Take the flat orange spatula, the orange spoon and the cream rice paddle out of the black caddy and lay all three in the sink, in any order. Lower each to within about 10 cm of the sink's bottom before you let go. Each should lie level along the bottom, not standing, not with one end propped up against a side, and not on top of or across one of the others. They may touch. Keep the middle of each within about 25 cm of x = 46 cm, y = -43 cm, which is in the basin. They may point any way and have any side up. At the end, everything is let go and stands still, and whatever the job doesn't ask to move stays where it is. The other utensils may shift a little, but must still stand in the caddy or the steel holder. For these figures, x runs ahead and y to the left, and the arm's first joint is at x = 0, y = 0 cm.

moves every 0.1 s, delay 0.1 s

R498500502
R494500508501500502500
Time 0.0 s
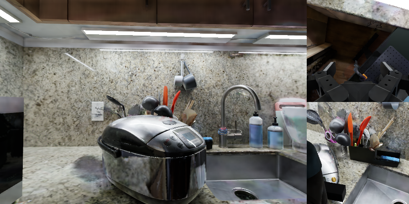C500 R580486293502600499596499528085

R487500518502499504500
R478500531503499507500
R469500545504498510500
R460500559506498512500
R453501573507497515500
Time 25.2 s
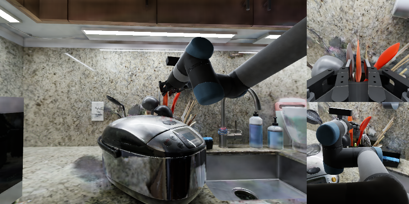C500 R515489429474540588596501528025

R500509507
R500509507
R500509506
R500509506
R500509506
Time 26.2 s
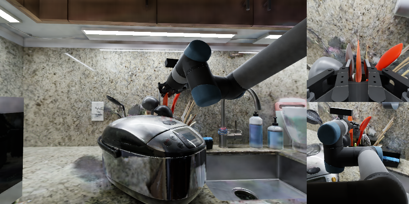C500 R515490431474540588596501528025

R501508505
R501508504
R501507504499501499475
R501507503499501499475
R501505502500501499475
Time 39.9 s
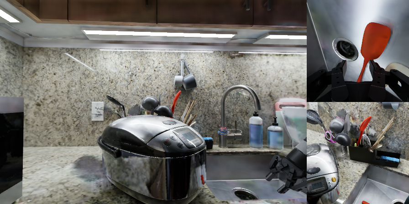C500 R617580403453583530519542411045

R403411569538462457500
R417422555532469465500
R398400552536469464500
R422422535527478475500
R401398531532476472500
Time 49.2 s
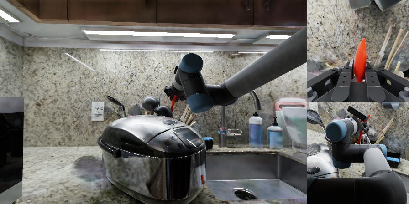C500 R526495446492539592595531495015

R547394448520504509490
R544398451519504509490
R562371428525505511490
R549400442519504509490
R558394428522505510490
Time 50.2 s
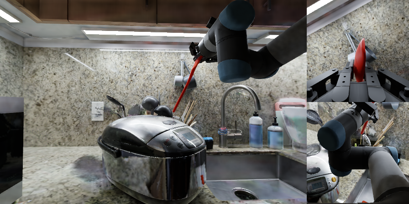C500 R551449418496507600589545501015

R506485491503501502490
R503489495
R502491496
R501492497
R500495498
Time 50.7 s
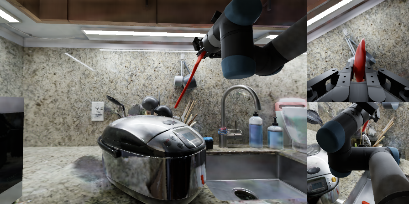C500 R552446416497504600589546501015

R499497498
hold
hold
hold
R499502501
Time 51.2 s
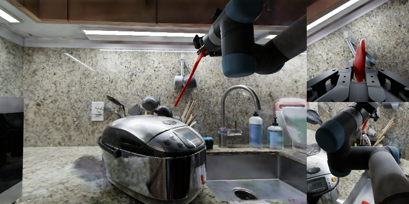C500 R552445416497504600588547501015

R499502501
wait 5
R505503501498500501490
R521509500496500504490
R543518497491500510490
R570530490486501517490
R594544479481503525490
R611559464477506532490
R590549466481505527490
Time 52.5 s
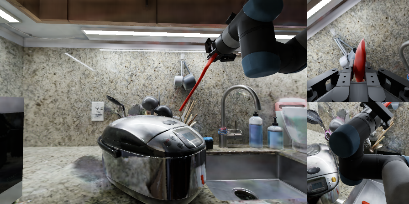C500 R570454414496517599580559493015

R594560451478508532490
R592570437476511536490
R572558446481509529490
R572567433479512533490
R565572425479514535490
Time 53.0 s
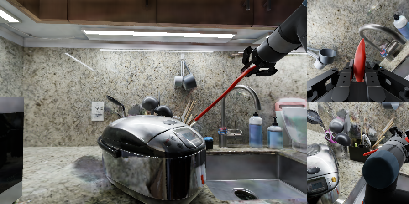C500 R596473399495537593556578471015

R559575419478516536490
R549571421480516534490
R536557436484513527490
R522538456490509519490
R513523473494506511490
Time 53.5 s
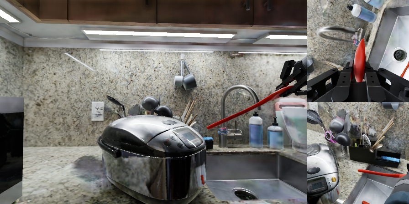C500 R611493378493554584523583449015

R507511485497503506490
R504505492499502503490
R502502496
R501501497
R501500498
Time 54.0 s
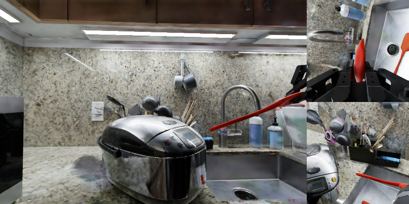C500 R613496374492555583517583446015

hold
hold
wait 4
R500503505498500500490
R500512515494500501490
R501527531487500504490
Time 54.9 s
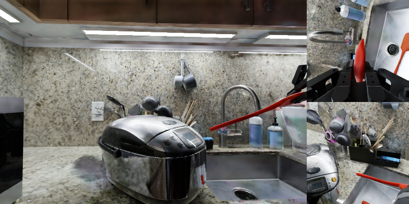C500 R613496374493556583517583446015

R502546548480500507490
R504567564472501510490
R507588575465503513490
R509608580459504515490
R508589562466504512490
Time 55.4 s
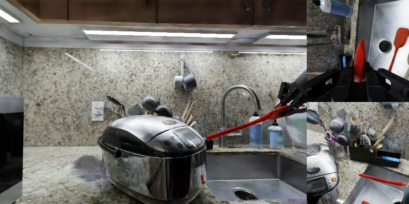C500 R614514391488574566509567427015

R509602559463505514490
R510614554461506515490
R508593541469506513490
R509606538465507514490
R509614532463508515490
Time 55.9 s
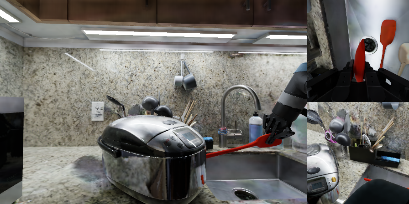C500 R617544408478591536497536407015

R509624527460510516490
R507599519468508513490
R507597512469509512490
R506588506472508511490
R505580502474508510490
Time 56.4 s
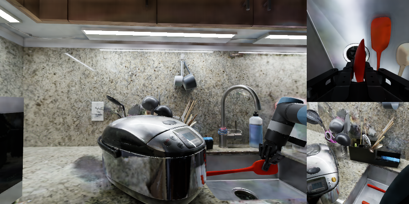C500 R619575415467594506486501401015

R503565500479506508490
R502545499486504506490
R501528498491503504490
R500516498495502502490
R500509499497501501490
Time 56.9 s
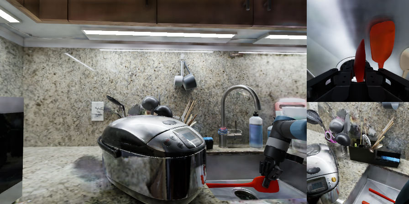C500 R620590415461592492482484403015

R500505499
R500504499
R500503499
R500502499
hold
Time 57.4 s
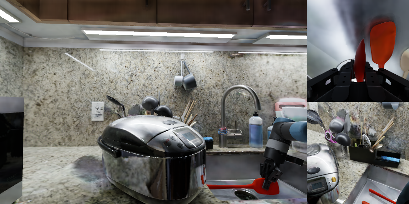C500 R620591415460591491481482403015

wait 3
R500504500
R500509500
R500509500501500500530
R500508500501500500530
R500505500501500500530
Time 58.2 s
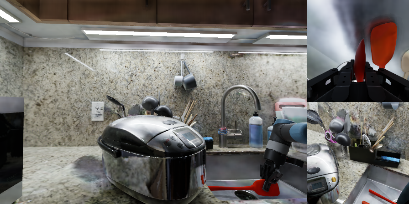C500 R620593415460591491481482403015

R500503500500500500530
R500502500500500500524
R500501499500500500510
hold
hold
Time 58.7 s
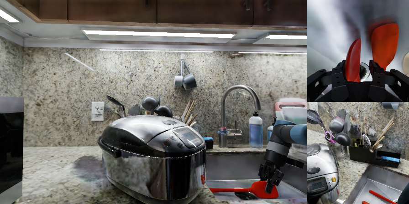C500 R620593415460591491481482403045

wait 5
R499493501
R499487501
R499481502
R499477502
R498474502
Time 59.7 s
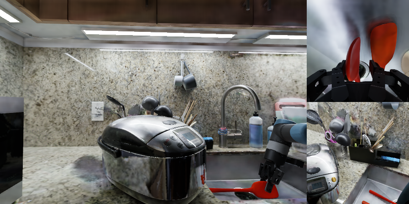C500 R620591415460591491481482403045

R498473502
R498472502
R498472502
R498478502
R498484502
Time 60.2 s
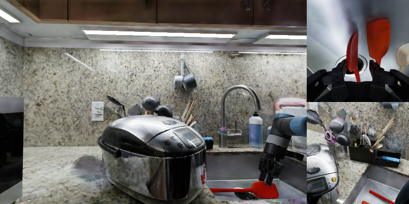C500 R620584415460591491481482403045

R498489502
R498492502
R498495502
R499497502
hold
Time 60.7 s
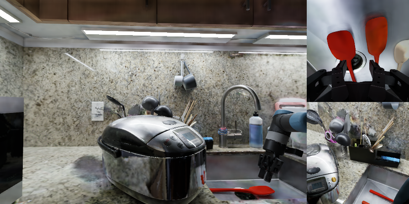C500 R620581416460591491481482403045

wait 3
R500502499
R500502499
hold
hold
R500502499
R500502499
R498497496500499500500
R494483490503498498500
R488463479507495496500
R481440466512493494500
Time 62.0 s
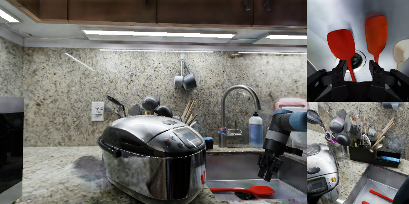C500 R619580414461592492482484403045

R475421451517490492500
R470408436520489490500
R468404422523488489500
R475426436518490491500
R476431430519490491500
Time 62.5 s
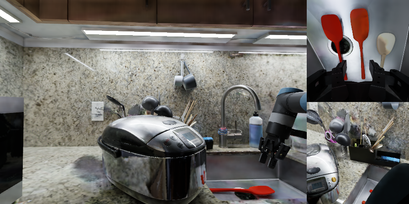C500 R611555397470595505492503400045

R479439427518491491500
R480444424519491492500
R483452428517492492500
R488464442514494494500
R492476460509496496500
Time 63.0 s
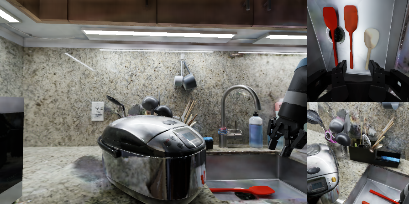C500 R605539376477595520502521402045

R496486477506497498500
R498492488503498499500
R499495494
R500496498
R500497499
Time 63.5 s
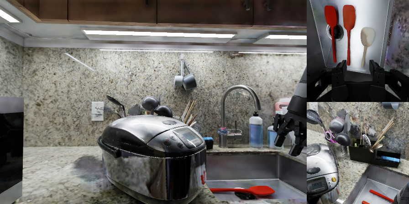C500 R604536370478595524504525403045

R500498500
hold
hold
hold
hold
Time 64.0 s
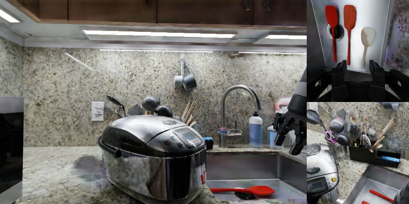C500 R604535370478594524505526404045

hold
hold
hold
hold
hold
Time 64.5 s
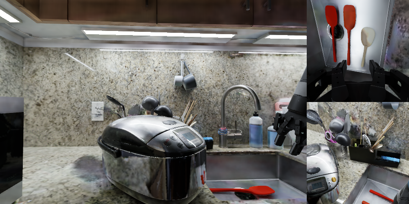C500 R604535370478594524505526403045

hold
hold
hold
hold
hold
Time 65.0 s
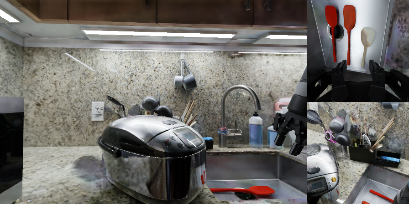C500 R604535370478594524505526403045

done
